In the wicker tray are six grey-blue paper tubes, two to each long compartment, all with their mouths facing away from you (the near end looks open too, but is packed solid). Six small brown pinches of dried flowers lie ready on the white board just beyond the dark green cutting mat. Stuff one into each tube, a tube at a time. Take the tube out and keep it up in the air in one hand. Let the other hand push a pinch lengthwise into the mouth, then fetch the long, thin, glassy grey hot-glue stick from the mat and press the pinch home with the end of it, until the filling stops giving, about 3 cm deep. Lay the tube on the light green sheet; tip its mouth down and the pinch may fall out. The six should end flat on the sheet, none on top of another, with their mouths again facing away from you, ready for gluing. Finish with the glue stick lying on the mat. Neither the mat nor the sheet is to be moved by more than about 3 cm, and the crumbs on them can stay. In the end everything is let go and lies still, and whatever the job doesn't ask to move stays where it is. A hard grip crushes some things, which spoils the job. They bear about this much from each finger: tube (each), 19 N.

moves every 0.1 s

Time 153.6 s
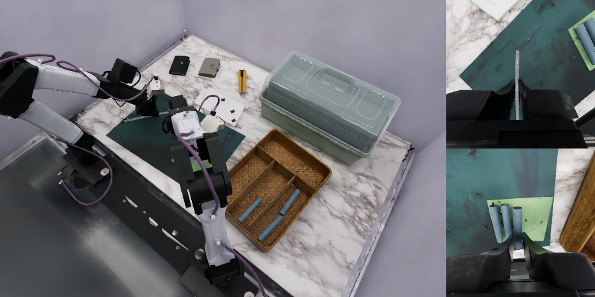C558 R475700364523594523572499431017 L436699412569570517523501403006

R499517499 L492521491497500503495
R497516501 L492520491497500503495
R497514502 L492519490497500503495
R497511502 L492518490496500503495
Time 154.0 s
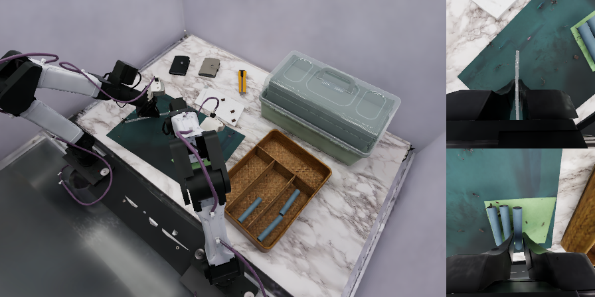C558 R474703364524595522572498431017 L436700413570570517523501403006

R498507502 L492517490496500503495
R498504504 L492516490496500503495
R498503504 L492516489496500504495
R498503503 L491515489496500504495
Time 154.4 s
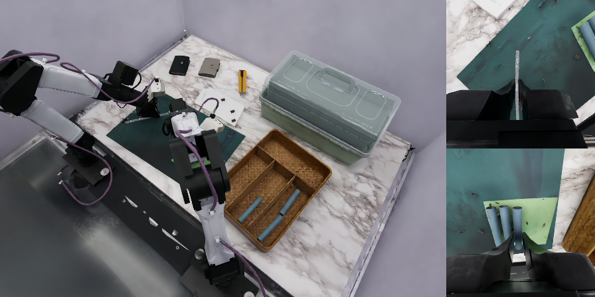C558 R474704364524595522572498431017 L436701412569570517523501403006

R499502502 L492514490496500503495
R499501501 L494509494498500502495
L497505497
hold
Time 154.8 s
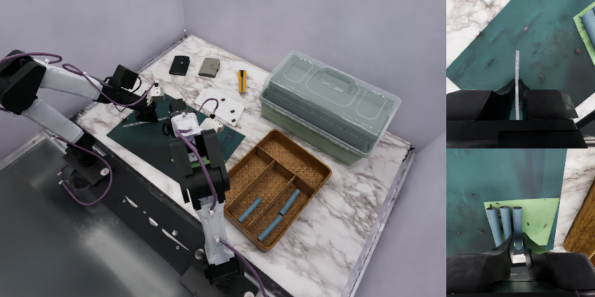C558 R474705364524595522572498431017 L434705410568572514523498403006

hold
hold
R500491500500500500514 L500487502500500500521
R500482500 L499475502500500500521
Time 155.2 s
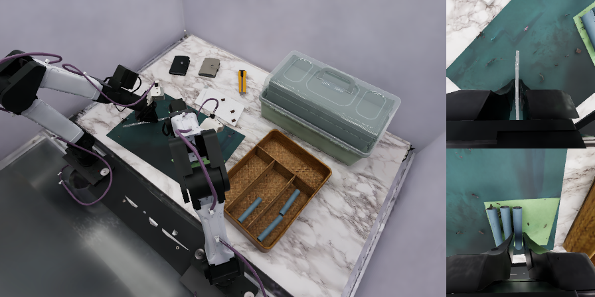C558 R474704365524595522572498431024 L434705409567573514523497403016

R501464499 L513461504500501500519
R503449496500500499491 L530448508
R510444486499500499490 L544459508502502499500
R517443476499500499493 L547478501
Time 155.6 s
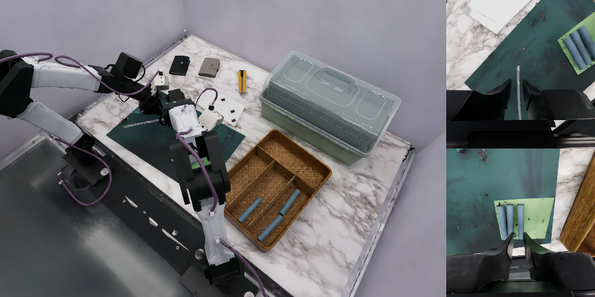C558 R474695366523594523572499431021 L443692411570570513519500402026

R524445469 L543498497498498503500
R522459473 L529503500498496503500
R528474469497499498500 L535495507501496500500
R534487463496499498500 L542488512503496497500
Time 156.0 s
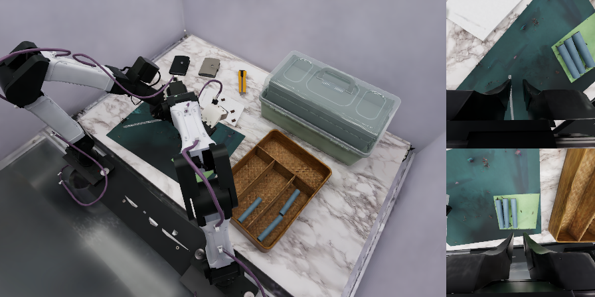C558 R478683361523594525572501431020 L451696408566575509518496402026

R539493456495499498500 L553487512504497497500
R533493462496499498500 L544488509504497497500
R530493465498498499500 L542489509504497497500
R530498463498497499500 L543490509504496497500
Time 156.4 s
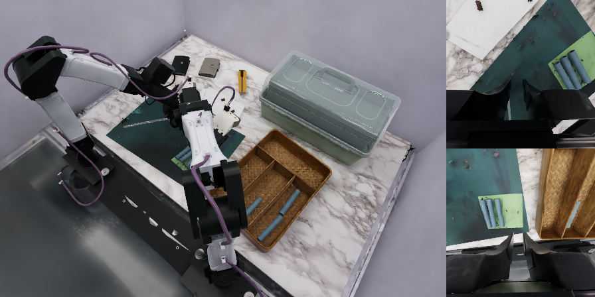C558 R487681351525594523571498430020 L463697408566575509517496402026

R535503456496497499500 L551490509503497497500
R530501466 L544490507503498496500
R527499470 L543489507503497496500
R526502469500497501500 L544489507503497496500
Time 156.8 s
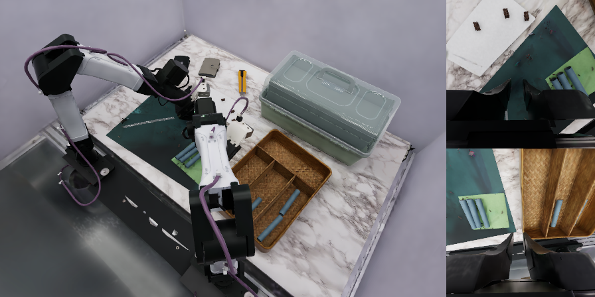C558 R496681342527594521571496429020 L474698408566575509517497401026

R530505461499497502500 L552490507503498497500
R524503467499497502500 L544490505503498497500
R523501469499496502500 L542491504503498497500
R523504469499495502500 L541492504502497498500
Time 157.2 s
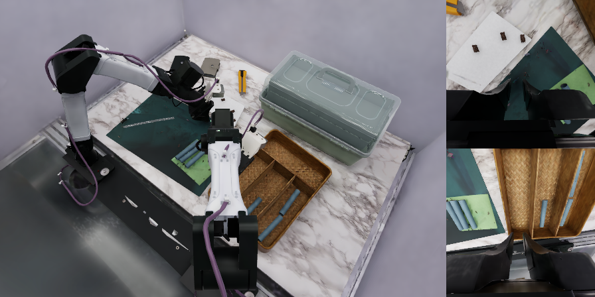C558 R505681333527594521570496429020 L487699408567574509516497401026

R527507463498496502500 L548492505502498498500
R523506467498497502500 L541493504502498499500
R518507474499495502500 L534494502
R513510479499494502500 L527494501
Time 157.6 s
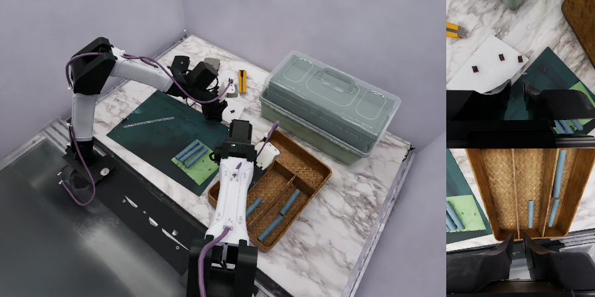C558 R513681325528594521569495428020 L498699408568573509515498401026

R513514479498495502500 L526493502
R512511482499496502500 L523493501
R509509487500496502500 L519493501
R506508489500496502500 L516493502
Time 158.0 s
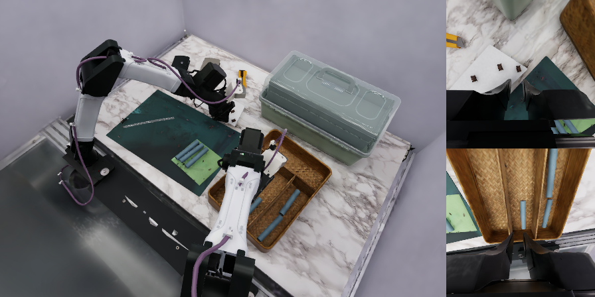C558 R517683321528594519570494429020 L504700408567573509516498401026

R504508490500496502500 L515493502
R503508490500496503500 L515493502
R504508490501496503500 L515492501
R504508489501497503500 L515492501
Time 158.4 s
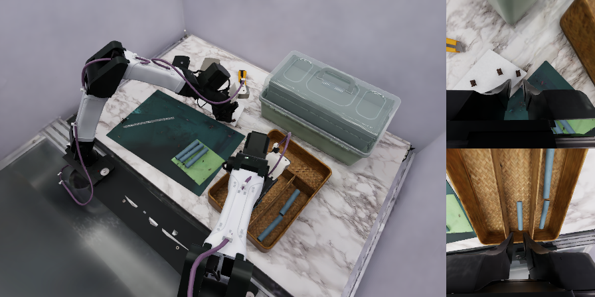C558 R519684319527594519570494429020 L507700408567574510516498401026

R502507491501497502500 L513492501
R499505494501497502500 L510491501
R497505496501497502500 L507492502
R497505496500497502500 L506491502
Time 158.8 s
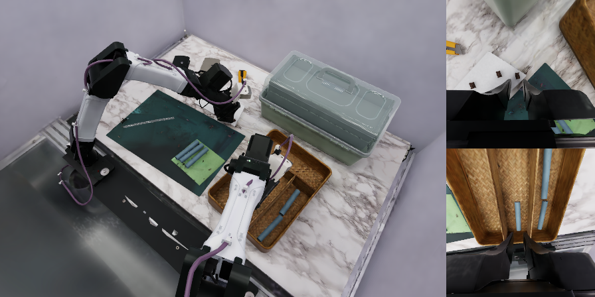C558 R520685318527594520571494430020 L508701408567574509516498401026

R497505496500497503500 L507491502
R497505495500498503500 L507491502
R497505496 L506491502
R498503497 L503495501
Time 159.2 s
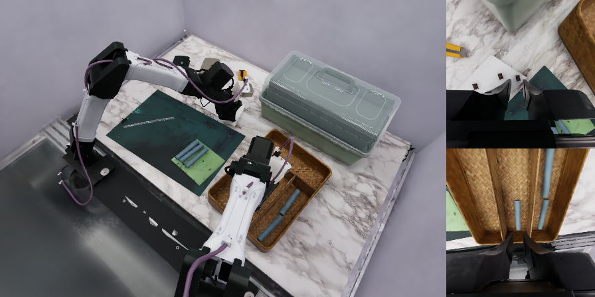C558 R520686317525595520572495431020 L510698409568573511517499401026

L500499500
hold
hold
hold
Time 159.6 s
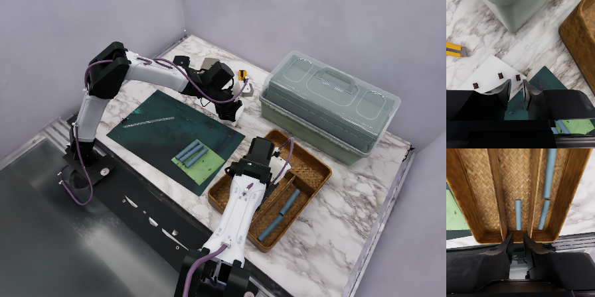C558 R519686317524595521572496431020 L510698409567573512518499402026

hold
R499515496499500498505 L501502500500496499500
R499528493498499497505 L501503500500492499500
R499534491497499496500 L501505500500489499500
R502531496498500496500 L501509500500489499500
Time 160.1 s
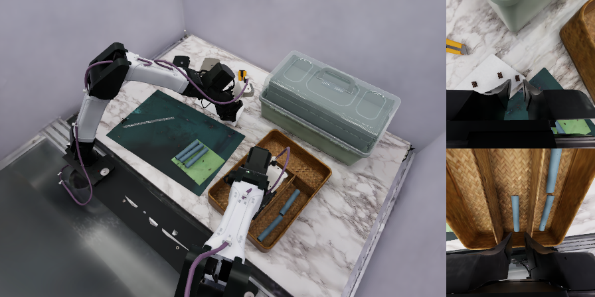C558 R518694313524596517572495431025 L510698408566573516524499403026

R505524505501500495500 L500512501500490499500
R505522507501500496500 L499515502500491500500
R505520506501500496500 L497517502500492500500
R504517505500500496500 L495518502500493501500
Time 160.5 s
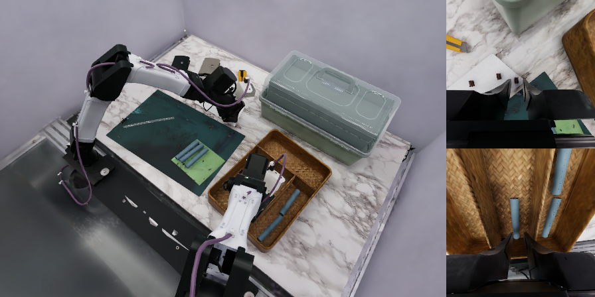C558 R518701313524595518572495431025 L511700408566573520531499405026

R504513505500500496500 L495516501500494501500
R504511504500500497500 L495514501500495501500
R504509505500500497500 L495514500500497501500
R505508506 L494514500
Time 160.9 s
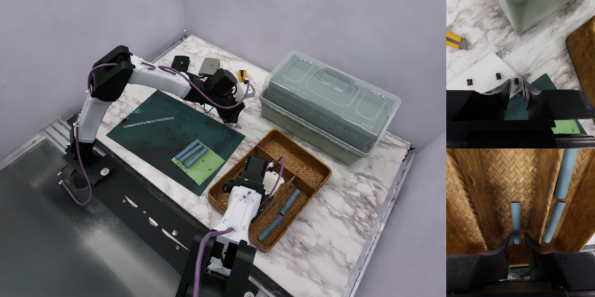C558 R519704314525595520573495431025 L512701408565573523534499406026

R506508507 L493514499
R505507506498500497500 L493514499
R504504504498500497500 L494513499
R504502502 L495511500
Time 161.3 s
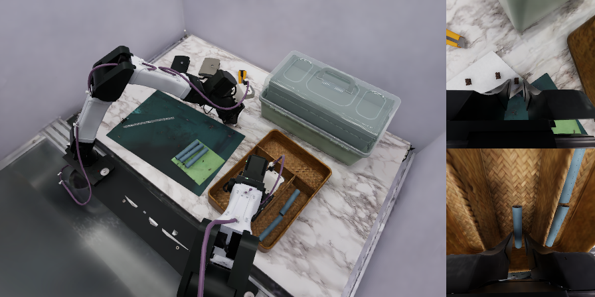C558 R519706316525595519573495431025 L511702408565573523535499406026

R503500501 L495510499
R503500501 L494510499
R503500501 L494510499
R503500501 L495509499
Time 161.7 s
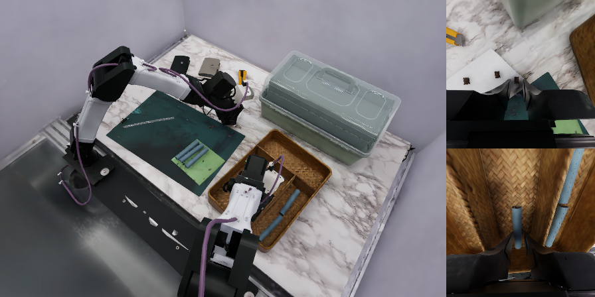C558 R520706316526595518573493432025 L510704408564573523535499406026

R502500501 L498505500
R502499502
R501498503
R501498503
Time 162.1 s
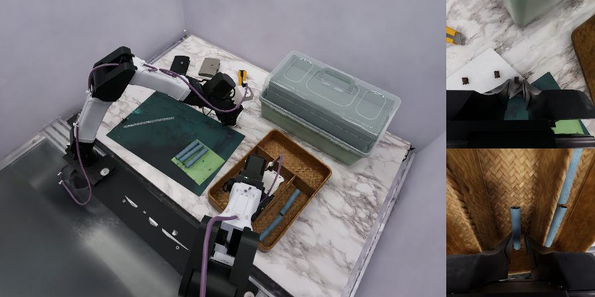C558 R520707315528595517573491432025 L510704408564573524535499406026

R500498502
R500498502
R500498502
R500498502
R500498502
R500498502
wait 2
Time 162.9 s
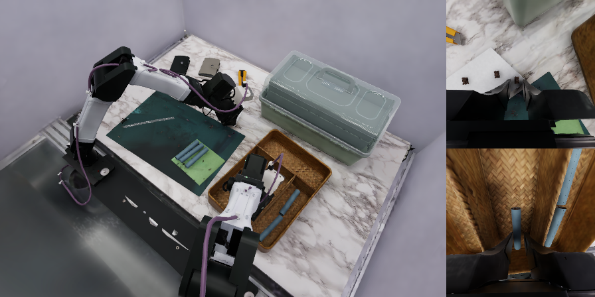C558 R520706316528594518573491432025 L510705408564573524535499406026

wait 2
R499500500500500501494 L499500500500500500494
R499500500500500501494 L499500500500500500494
R499500500500500501488 L499500500500500500488
R499500499500500501489 L500499500500500500489
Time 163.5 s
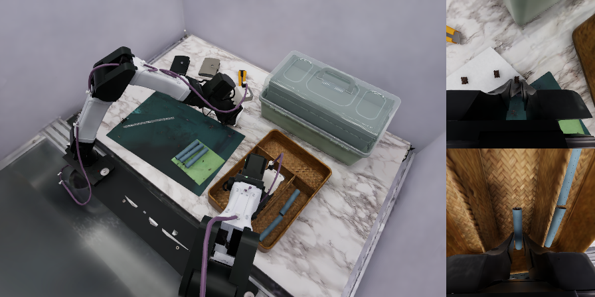C558 R520706316528594518573491432017 L510705408564573524535499406016

R499501499500500501490 L500499500500500500490
R499501499500500501491 L500499500500500500493
R499501499500500501494 L500499500500500500494
R499501499500500501494 L500499500500500500495
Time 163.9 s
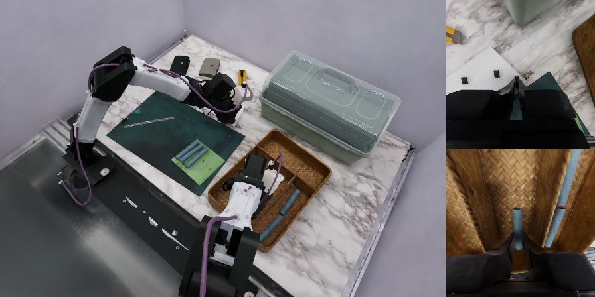C558 R520706316528594518573492432016 L510705408564573524535499406004

R499501499500500501504
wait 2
R499493499 L500491500500500500504
R499485499 L500484500
R500468499 L499473500504505504500
R501452500 L499463500508510508500
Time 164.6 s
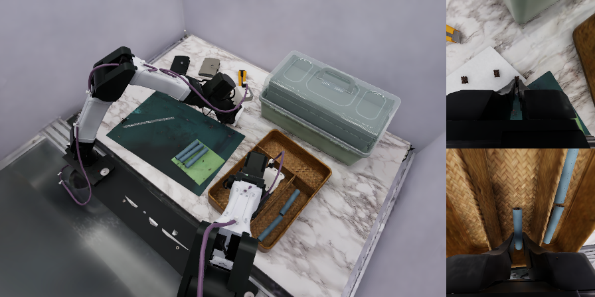C558 R520701317527594519573493432016 L509705408562575523535500406004

R501443499502497499500 L496454502512515512500
R499443494503495500500 L495447503515519512500
R497450491506489502500 L488447505517520513500
R497455493509484502500 L480450506517521514500
